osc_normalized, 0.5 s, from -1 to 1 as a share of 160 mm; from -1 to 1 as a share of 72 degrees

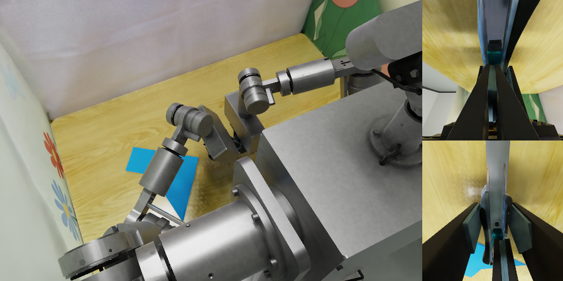R 360 -20 69, 0 -1 -100, -100 0 0, 33. L 355 10 88, -1 -55 -83, 100 -1 0, 0. Camera -123 306 992, 49 -23 -84, -43 -90 0

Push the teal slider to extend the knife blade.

[0.000, 0.000, 0.000, 0.000, 0.000, 0.000, 1.00, -0.006, 0.009, 0.070, 0.000, 0.000, 0.000, 1.00]
